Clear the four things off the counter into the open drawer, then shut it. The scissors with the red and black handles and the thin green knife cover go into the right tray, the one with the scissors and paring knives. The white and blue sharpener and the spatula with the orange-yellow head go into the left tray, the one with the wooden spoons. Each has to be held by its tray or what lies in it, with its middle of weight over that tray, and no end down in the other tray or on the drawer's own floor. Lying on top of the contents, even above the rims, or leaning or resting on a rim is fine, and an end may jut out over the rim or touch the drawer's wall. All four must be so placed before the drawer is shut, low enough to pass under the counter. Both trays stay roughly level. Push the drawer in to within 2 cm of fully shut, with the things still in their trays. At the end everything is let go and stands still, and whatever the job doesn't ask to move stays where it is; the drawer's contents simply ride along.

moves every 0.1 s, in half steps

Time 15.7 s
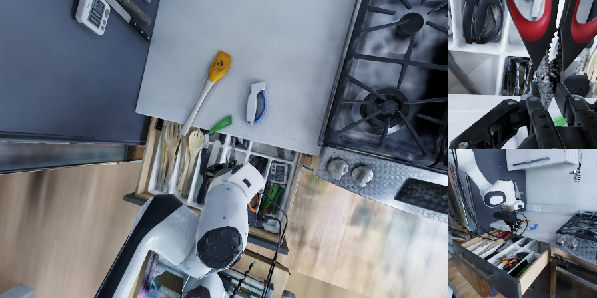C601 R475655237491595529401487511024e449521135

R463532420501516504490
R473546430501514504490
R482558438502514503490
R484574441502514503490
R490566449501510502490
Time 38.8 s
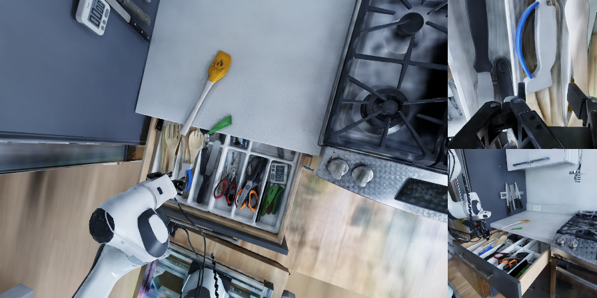C601 R423669226504599514406498535050e442523141

R543396578488508501500
R535432577488504501500
R523470548487502503500
R522486554487502506500
R522492564487502506500
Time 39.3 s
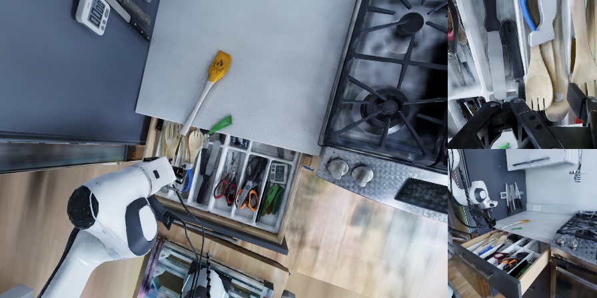C601 R430655238505599513408500539050e442522136

R525490580485504507500
R518496565487502506500
R520498571487502506500
R521502575487502506500
R527500586487502506500
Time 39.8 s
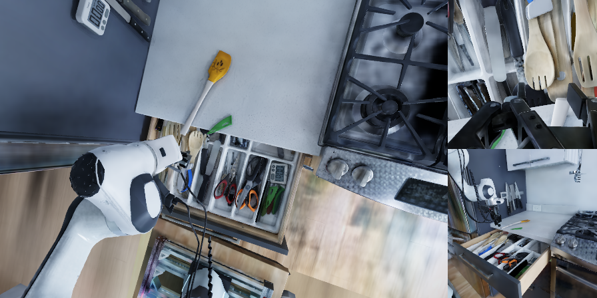C601 R435653250504599510410499544050e445524145

R520502568488500504500
R524506573490498503500
R525508577490498503500
R531506588490498503500
R524506570490498503500
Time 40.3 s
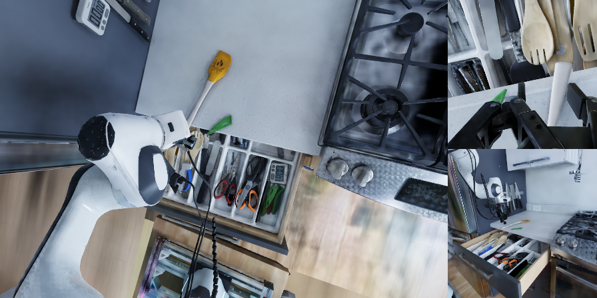C601 R440651264503600508412499547050e448529154

R525510574490498503500
R526512579488498504500
R529510589488500504500
R523510571490498503500
R524514575490498503500
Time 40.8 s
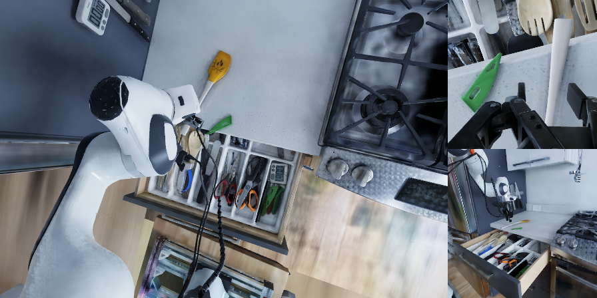C601 R446651276502600506413499549050e452535164

R525516580490498503500
R527514586490498503500
R521514572490498503500
R518516565490498503500
R512516557490496503500
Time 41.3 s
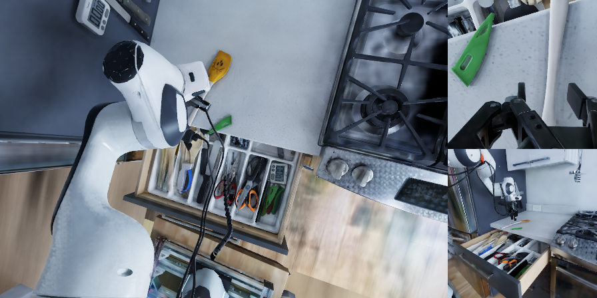C601 R451652288502600504414499552050e454543173

R511514553491496502500
R507512548491496502500
R505510539492496503500
R502510532492496503500
R501510527492494503500
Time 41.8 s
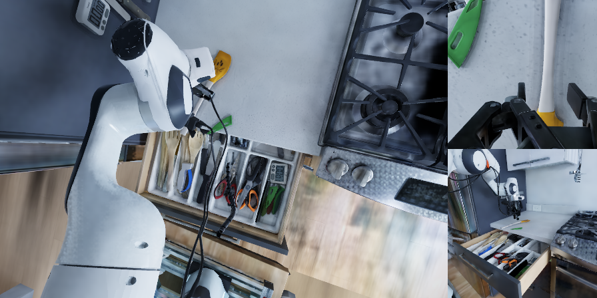C601 R453653295501600503415499553050e455549179

R501510524491494502500
R500510523491494502500
R500510523491494502500
R498510517494494502500
R497510510494494502500
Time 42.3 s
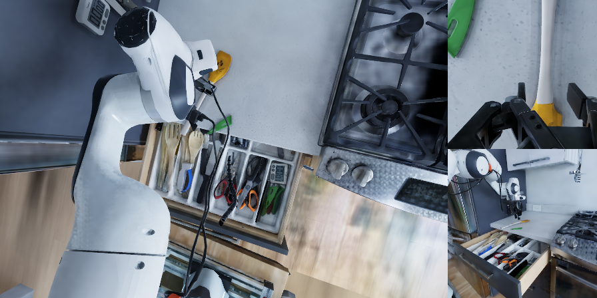C601 R454653299501600503416499554050e456553181

R497508505494494502500
R496508501493494501500
R496506501493494501500
R494508499493494501500
R496506501494494502500
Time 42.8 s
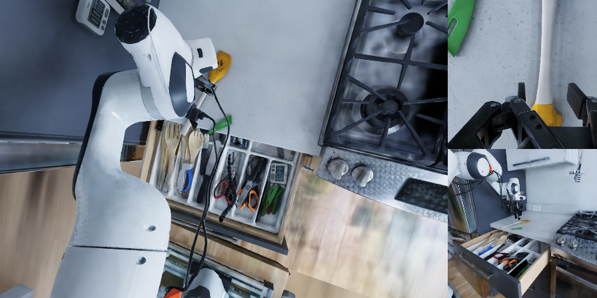C601 R454653299501600501415500552050e456554182

R497506502
R498504501
hold
hold
R496496498
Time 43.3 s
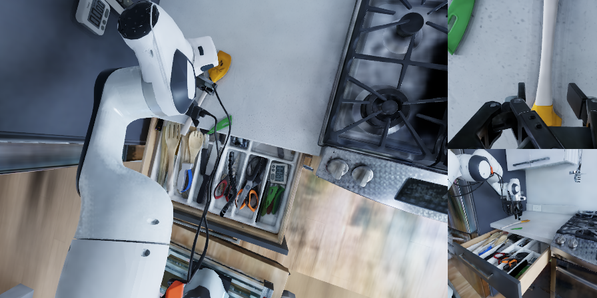C601 R454654300501600499414501551050e456556184

R496496498
R496498498
R498498497
R498498497
R498498497
R498498497
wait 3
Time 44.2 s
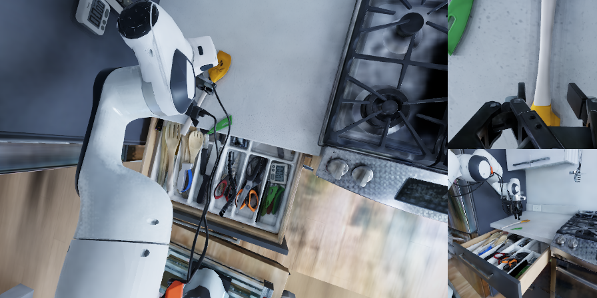C601 R454654300500600499414500551050e456556184

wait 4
R502514506
R504530515
R507542522
R508552529
R507554535
R504554535
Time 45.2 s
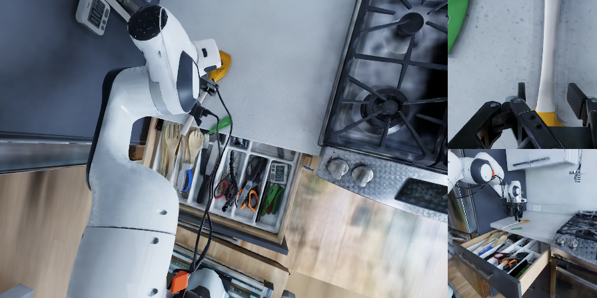C601 R455659300499600498414501551050e456559185

R503546533
R502538529506498498500
R502526529506498498460
R503516526508498497460
R503512526506500495460
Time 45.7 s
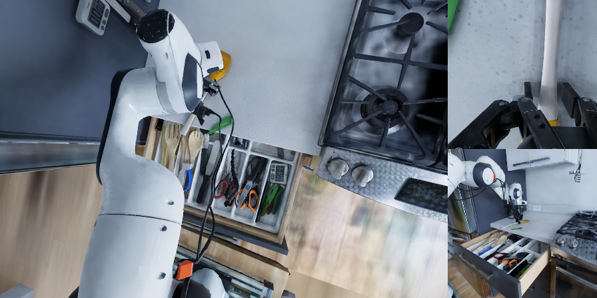C601 R454663301499600497414500551033e456562187

R504510525506500495463
R504512525505500496472
R506512523505500496480
R505512522505500496480
R504512518505500496480
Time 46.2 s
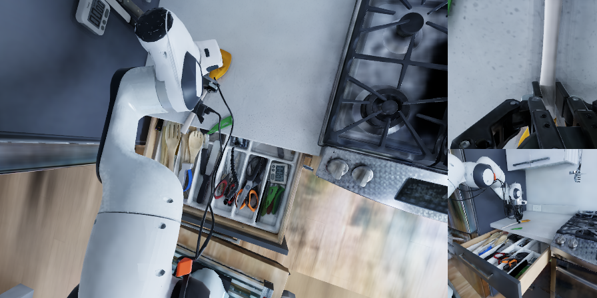C601 R454663303499600499414500551020e456563188

R504512512
R505512509
R505512506
R504512505
R503484495
R503456488
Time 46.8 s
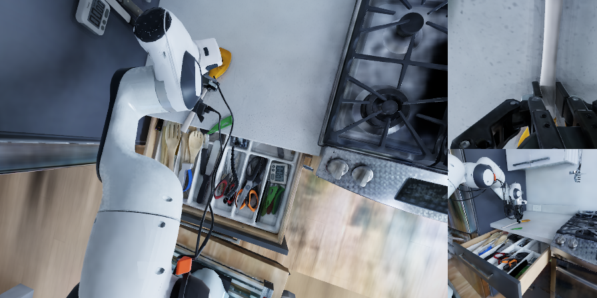C601 R454663304500600500414500550020e455563188

R502424486
R502392483
R501400479
R499422473
R497452470494500502490
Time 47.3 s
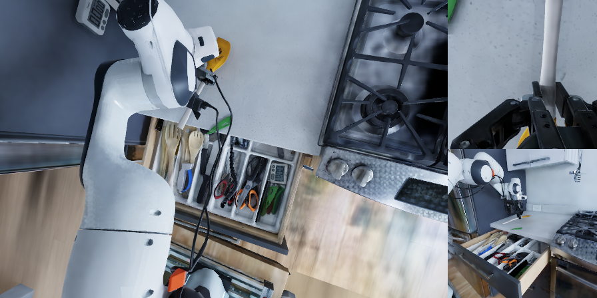C601 R455652306501600503414500551020e455560186

R494472469492500503490
R494480469492500503490
R494480469492500503490
R495480474494500502490
R494480479
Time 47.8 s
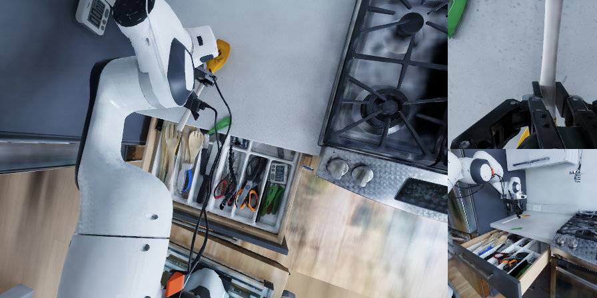C601 R455651304502600501414501551020e455559185

R495486484
R496494488
R497502492
R498506497
R498506501
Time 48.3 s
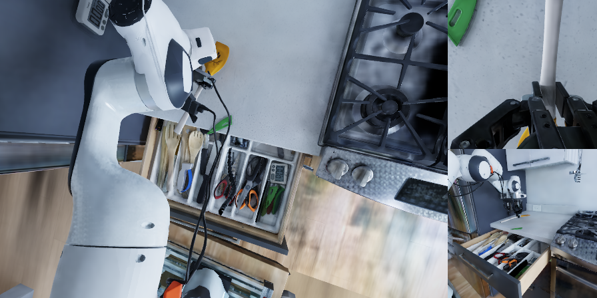C601 R455649301501600499414501551020e455556184

R499504506
R499500508
R499500508
R499500508
R499500508
R499500508
R501500507
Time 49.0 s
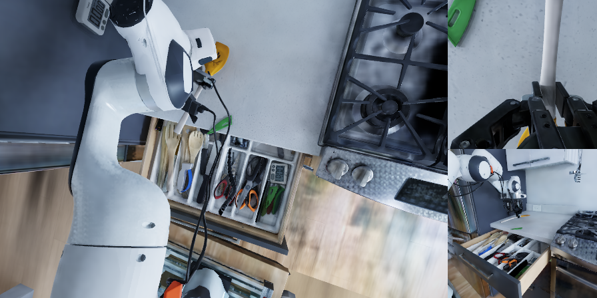C601 R455649301501600500414501551020e455556184

R499500506
R501502504
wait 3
R496500472500498500490
R494500444498496501490
R490500419498492501490
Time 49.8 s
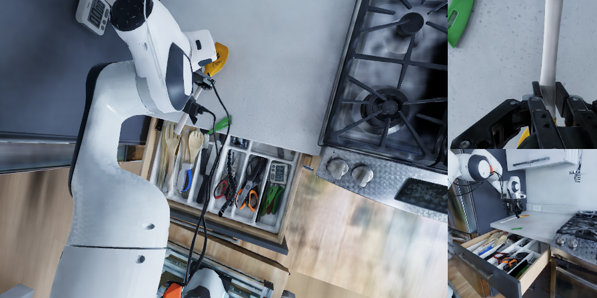C601 R454650300500600500414500550020e455554182

R490494393497490500490
R490490378497488500490
R490488368497488500490
R493488388497490500490
R495490387499490498490
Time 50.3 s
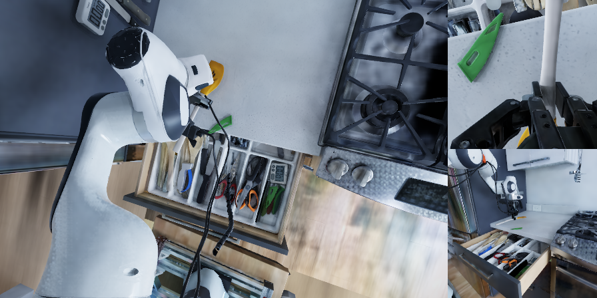C601 R451650285499600499411500546020e455543173

R495492384499490498490
R492494377499488498490
R497494396499490498490
R497492393499490498490
R495492390500490500490
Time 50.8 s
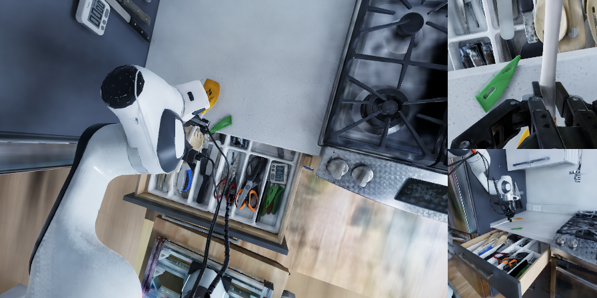C601 R450650270499600498409500541020e453534162

R494492380500490500490
R498492400502490499490
R498490397500490497490
R497490393500490497490
R495492384499490498490
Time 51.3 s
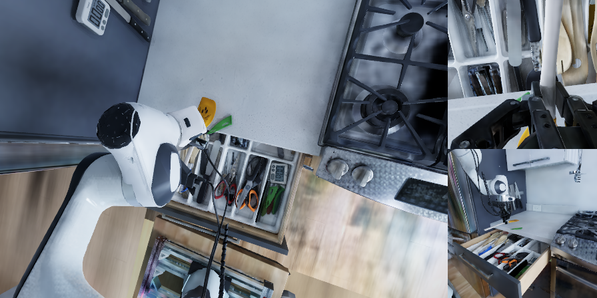C601 R447649255499600497407500536020e450527151

R499492402502492499490
R499492399502490499490
R498492394502490499490
R498492384500488497490
R501492405500490497490
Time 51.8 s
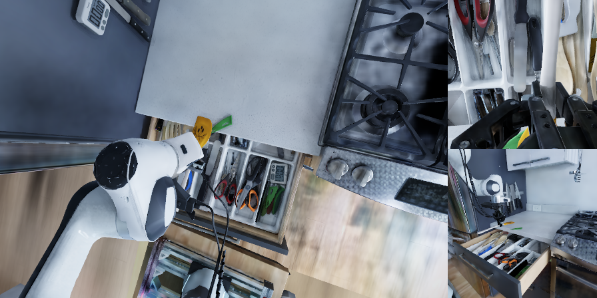C601 R445649240498600496405499531020e446523140

R500500403502490496490
R499508402502490499490
R497518393502488499490
R500514413500490497490
R501534430494492499490
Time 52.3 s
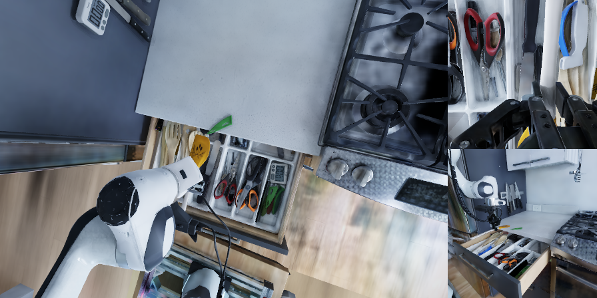C601 R444652225498600495404500527020e442520131

R499554447488496501490
R498570458482496504490
R499588476481498505490
R501600492479498506490
R505600503478496505490
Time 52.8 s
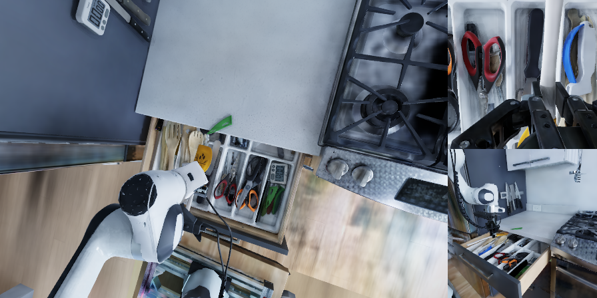C601 R443664218495599485403499526020e445522137

R516592530487496503490
R525584554494498499490
R531570575502500496490
R534558585508502494490
R532550586509502493490
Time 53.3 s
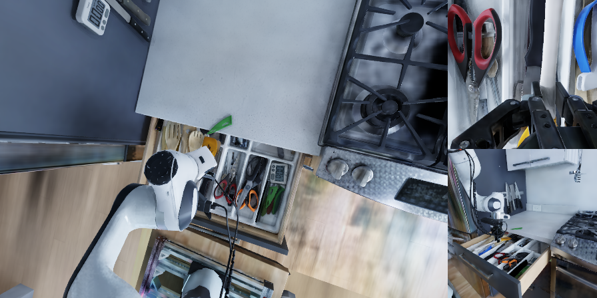C601 R445676228494599485403498524020e451529154

R529546576509502493490
R525540561507500492490
R519542544509500493490
R515542532514500492490
R510540520515500490490
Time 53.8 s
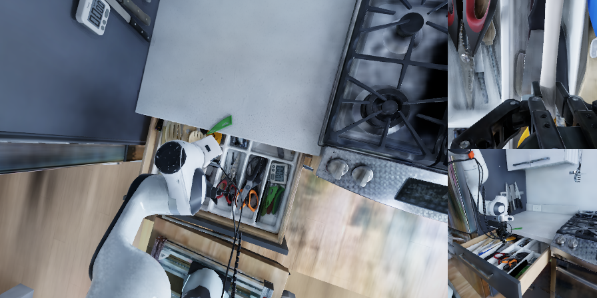C601 R449683239496600493403498525020e455534162

R507536509513500490490
R507524499508500491490
R505520493507500492490
R507518492508500494490
R508522491509500493490
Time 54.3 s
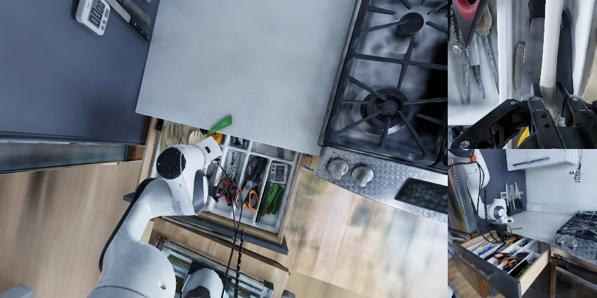C601 R449687241498600499403498525020e455536164

R507524489509500493490
R506524488508500494490
R503516488505500493517
R503512488502500496517
R504506489501500494517
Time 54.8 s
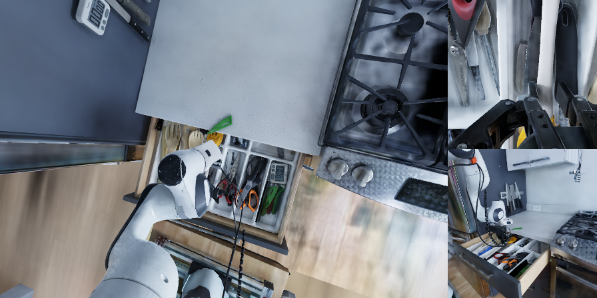C601 R449689241499600503403498525032e454536165

R504506489499500496508
R504506489
R504504489
R503504490
R502502493
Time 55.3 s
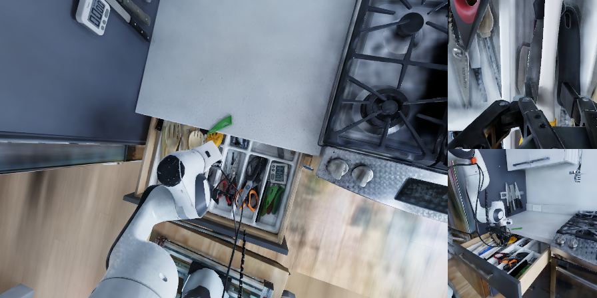C601 R449690240501600503403500525037e454536165

R502502496
R502500499
hold
hold
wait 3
R500456500500502500524
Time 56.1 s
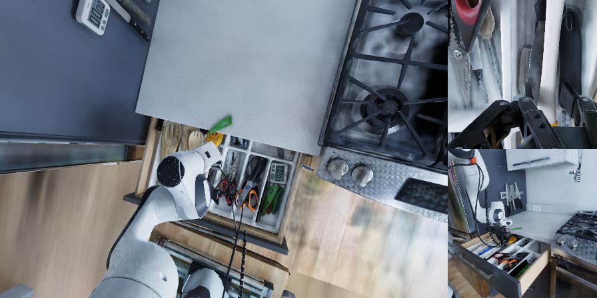C601 R450690240501600503403500525038e454536164

R500412500500506500524
R502376503500520500521
R503350500497536502512
R507352502495546504500
R509362505495550504500
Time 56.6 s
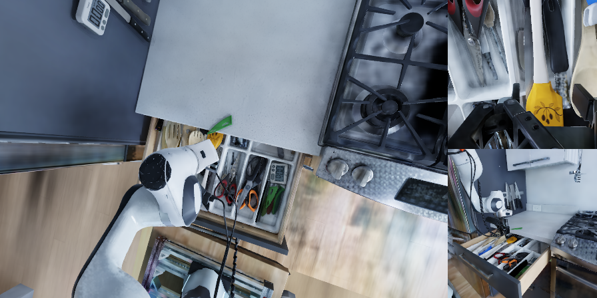C601 R451671244503600505409500541061e451529154

R516386518494552505500
R519406531492554506500
R527428547492554506500
R531444562493554508500
R537464573493552508500
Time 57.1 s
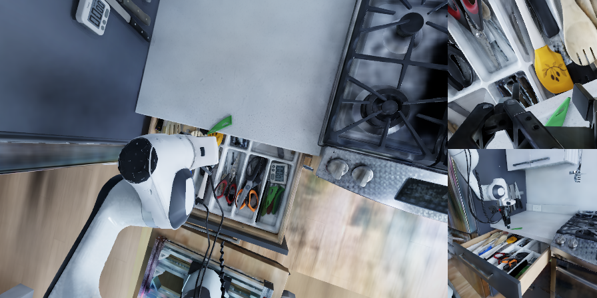C601 R457654251504600504427500568061e450526148

R536484578492548509500
R530500571492540509500
R524512565492532509500
R519516556492524509500
R513514549492520509500
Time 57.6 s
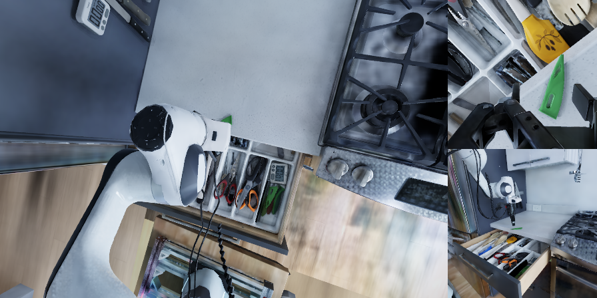C601 R464652262503600503444499583061e453529155

R509510541493516508500
R506508533493514508500
R504506528493512508500
R503506523492510506500
R503506523492510506500
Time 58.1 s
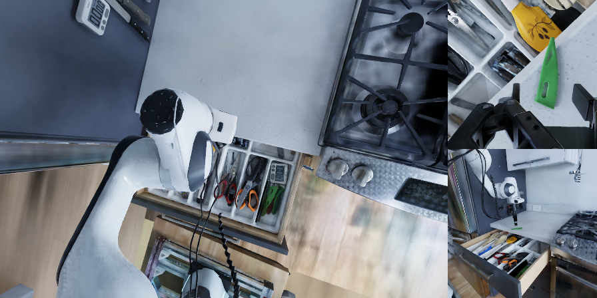C601 R466654267503600502451499587061e454532160

R503506523495508507500
R500504520495508507500
R498504514495504507500
R495504509494502505500
R494502505492502506500
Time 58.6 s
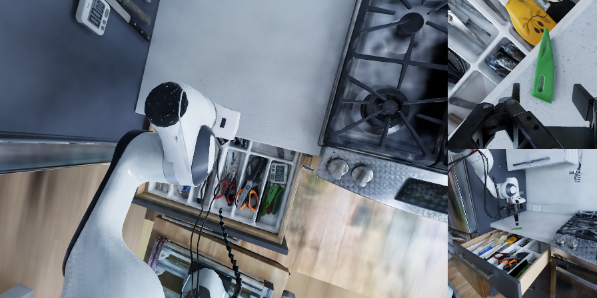C601 R468654269503600502453499588061e455534162

R492502503492502506500
R491502502494502505500
R491502505497500505500
R490502503497500505500
R491502502
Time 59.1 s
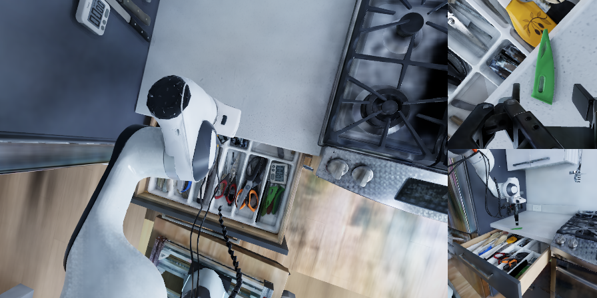C601 R468654270501600499454501589061e455535163

R493500501
R496500501
hold
hold
hold
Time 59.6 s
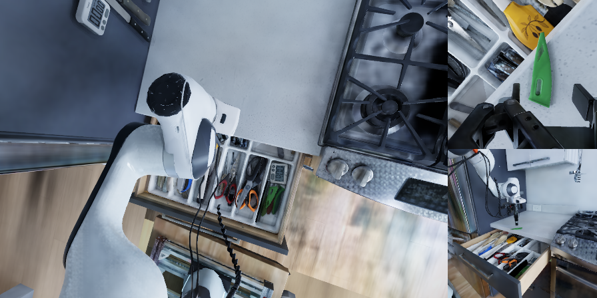C601 R467654270500600499454501589061e455535164

hold
hold
hold
hold
hold
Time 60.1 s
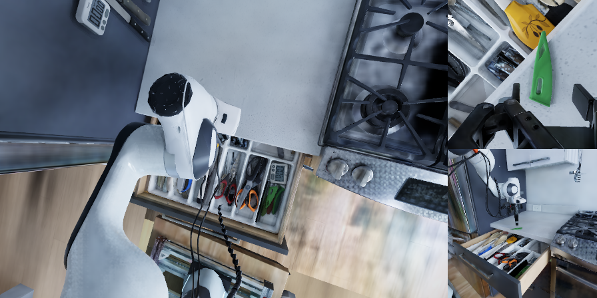C601 R467654270500600499453501588061e456535164

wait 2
R501514504
R505532509
R507544515
R509552521
R511550527
R509546528
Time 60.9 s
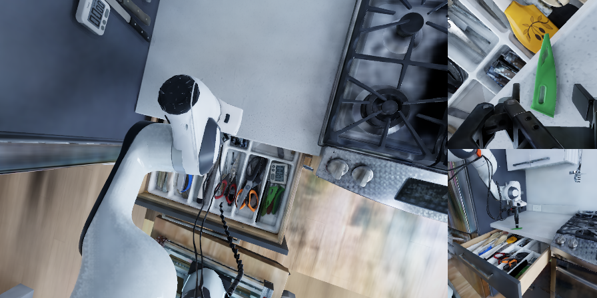C601 R467661270499600497454502589061e457538167

R510536525506500498500
R509528521506500498500
R509522518505500496500
R510518515505498496500
R510514515505498496460
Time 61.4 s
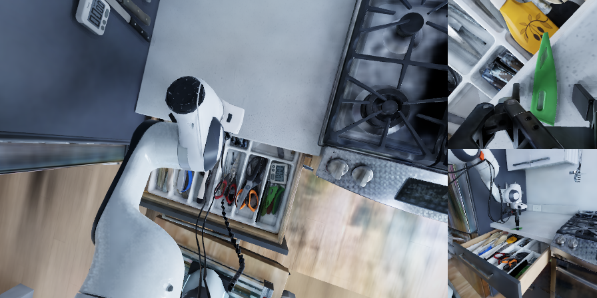C601 R467665271498600497454502589059e457540169

R510510515505498496460
R508510514505500496460
R509514508503500495460
R508516507502500496462
R508518504502500496471
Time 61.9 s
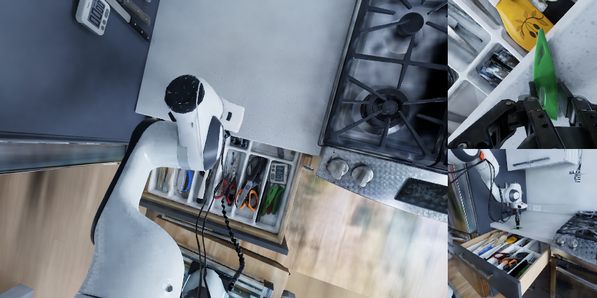C601 R467664273498600499454500589027e457540169

R508512501502500496474
R508512501502500496474
R508512501502500496474
R508512501
R508512501
R508512501
R508512501
R508482494
R506450485
R506414485
R505380483
R502398483
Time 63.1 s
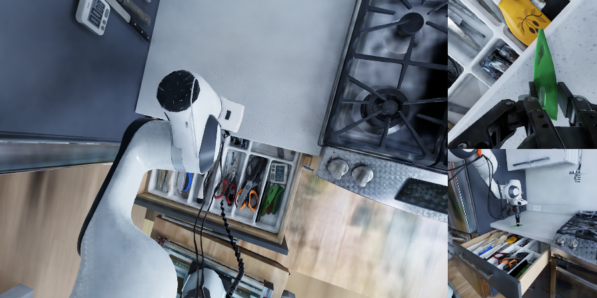C601 R468656273500600500454500589027e457537166

R499428486
R497464487
R496488488
R496496488
R497496490
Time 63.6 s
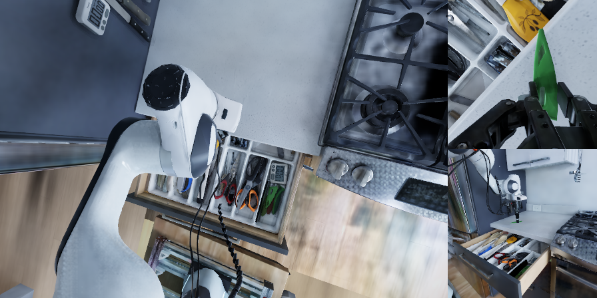C601 R468649272500600500454500589027e456535163

R498494491
R497494492
R498492494
R498494494
R499494496
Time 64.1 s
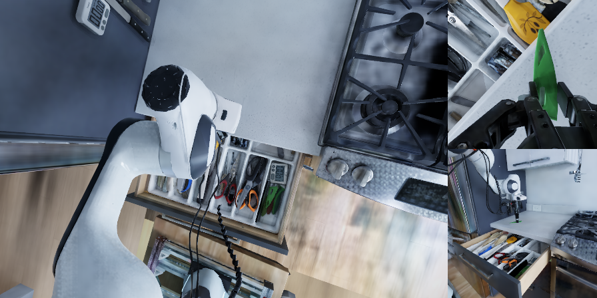C601 R468649271500600500454500589027e455534162

R500496497
hold
hold
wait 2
R516502475500494500490
R532502450499486498490
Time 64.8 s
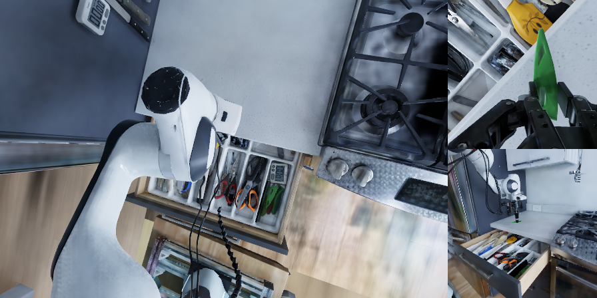C601 R469649269500600499452501588027e455533161

R542502434499484498490
R548500422500482497490
R548498419503482498490
R547498417505482496490
R535498437505488496490
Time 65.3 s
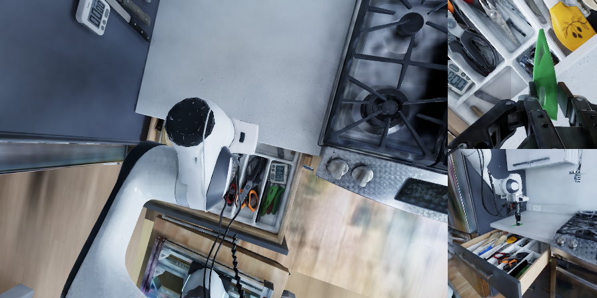C601 R477650255501600496443504582027e456529153

R536500439505488496490
R539502436505486496490
R547504430505484496490
R541502445506488498490
R543502441506488498490
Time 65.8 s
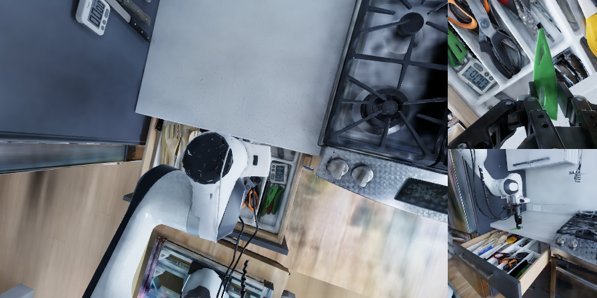C601 R484651242502600495436505577027e455525145

R543504438508486497490
R550506430506482495490
R539504446506486495490
R542506444506484495490
R544510443506482495490
